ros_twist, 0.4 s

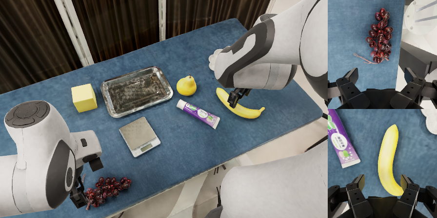R 347 -424 87, 0 0 -100, 36 -93 0, 66. L 250 145 127, -9 6 -99, -99 -7 9, 85. Camera 3 0 802, 48 -20 -85, -39 -92 0

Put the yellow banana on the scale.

right_twist: {linear: {x: 0.010, y: -0.010, z: -0.108}, angular: {x: 0.00, y: 0.00, z: 0.06}}
right_gripper: {position: 0.066}
left_twist: {linear: {x: 0.000, y: 0.000, z: 0.000}, angular: {x: 0.00, y: 0.00, z: 0.00}}
left_gripper: {position: 0.085}
